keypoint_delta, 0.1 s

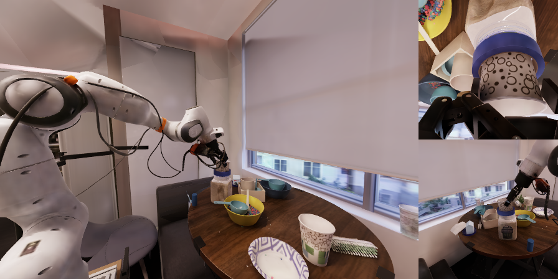R 58 190 729, 37 86 35, -67 -2 74, 73. Camera 401, 0 7 100, 100 2 0

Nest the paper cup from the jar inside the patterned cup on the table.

R500499500502501497496499504
